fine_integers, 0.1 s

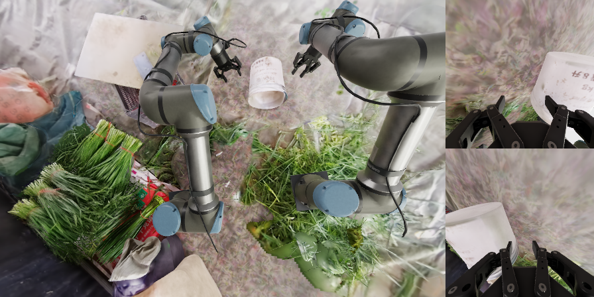R 607 -377 117, -36 50 -79, -29 -86 -42, 50. L 654 -34 118, -48 -36 -80, 0 -91 41, 88. Camera 142 -17 1049, 13 11 -99, -14 -98 -13
60685,-37734,11741,-25691,2622,5972,5037,65443,-3396,11767,26390,-1511,-6792,8759

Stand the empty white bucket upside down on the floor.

60685,-37734,11743,-25701,2620,5977,4985,64986,-4238,10575,26326,-1496,-7042,8760
